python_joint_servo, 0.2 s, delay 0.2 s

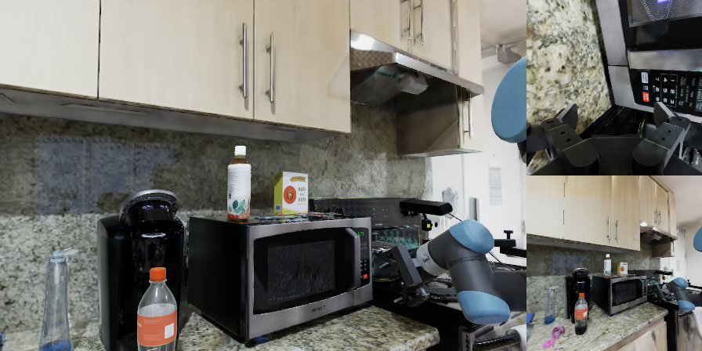R joints -246 -76 130 -198 -68 255, 437 -437 119, 64 -53 -55, 42 -35 84, 85. Camera 320 519 365, 47 -88 5, -88 -47 0
arm.servo_j([-4.302, -1.329, 2.274, -3.455, -1.186, 4.444])
arm.gripper.move(0.085)

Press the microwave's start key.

arm.servo_j([-4.312, -1.350, 2.287, -3.448, -1.181, 4.438])
